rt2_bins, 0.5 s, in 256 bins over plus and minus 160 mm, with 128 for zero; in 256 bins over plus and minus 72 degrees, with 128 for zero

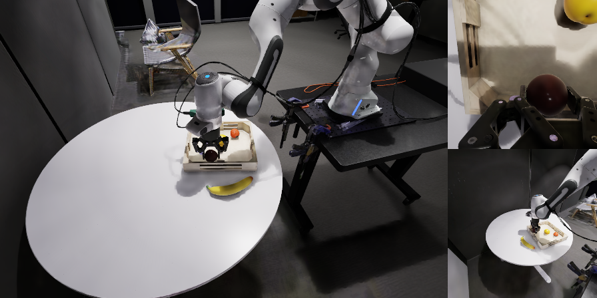R 660 83 54, 0 -1 -100, -98 21 0, 54. Camera 774 725 701, -18 -71 -68, -97 25 0

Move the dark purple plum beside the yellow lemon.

0 128 128 128 128 128 128 212
